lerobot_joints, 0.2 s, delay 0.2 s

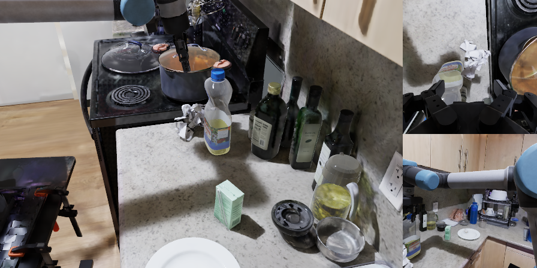R joints -167 -73 78 -106 -92 193, 615 269 273, 20 1 -98, 0 100 1, 85. Camera 578 -691 719, 7 80 -60, 100 -9 0
{"j1.pos": -167.0, "j2.pos": -73.5, "j3.pos": 78.0, "j4.pos": -105.9, "j5.pos": -92.3, "j6.pos": 192.8, "grip.pos": 100}

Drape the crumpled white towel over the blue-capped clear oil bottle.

{"j1.pos": -165.9, "j2.pos": -70.0, "j3.pos": 80.6, "j4.pos": -106.3, "j5.pos": -91.5, "j6.pos": 194.0, "grip.pos": 100}
